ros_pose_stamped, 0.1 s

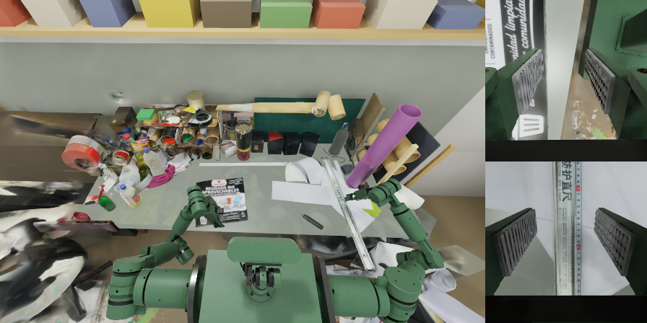R 507 -546 114, 32 3 -95, 10 -99 0, 54. L 353 176 106, 4 -24 -97, -99 -16 0, 40. Camera -90 38 1190, 62 3 -79, 4 -100 -1
right_pose: {position: {x: 0.5072, y: -0.5464, z: 0.1143}, orientation: {x: -0.985, y: -0.051, z: -0.165, w: 0.008}}
right_gripper: {position: 0.0540}
left_pose: {position: {x: 0.3526, y: 0.1765, z: 0.1060}, orientation: {x: 0.757, y: -0.642, z: 0.093, w: 0.080}}
left_gripper: {position: 0.0399}

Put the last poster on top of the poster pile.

right_pose: {position: {x: 0.5071, y: -0.5465, z: 0.1142}, orientation: {x: -0.985, y: -0.051, z: -0.165, w: 0.008}}
right_gripper: {position: 0.0563}
left_pose: {position: {x: 0.3318, y: 0.1963, z: 0.1241}, orientation: {x: 0.757, y: -0.642, z: 0.094, w: 0.080}}
left_gripper: {position: 0.0403}
